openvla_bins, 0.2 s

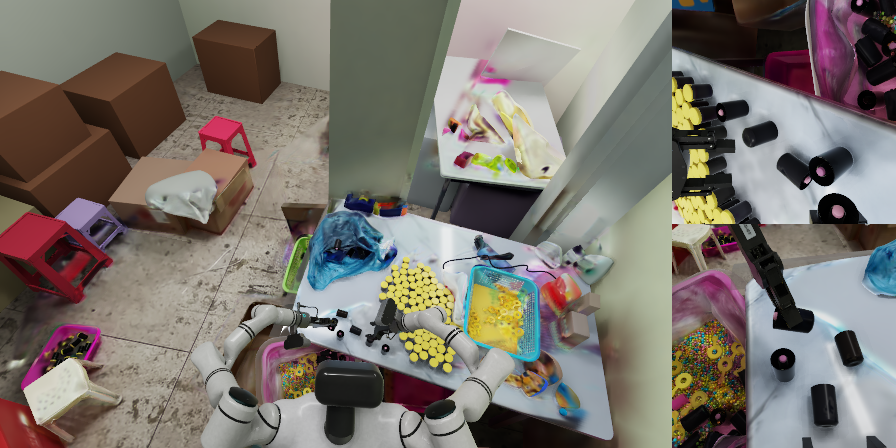R 137 407 1270, -52 37 77, 38 -70 60, 49. L -19 390 1285, 67 31 67, -74 34 58, 28. Camera 1328, 3 -63 -78

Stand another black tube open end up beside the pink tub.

125 126 129 128 133 128 199 123 128 125 108 123 106 1
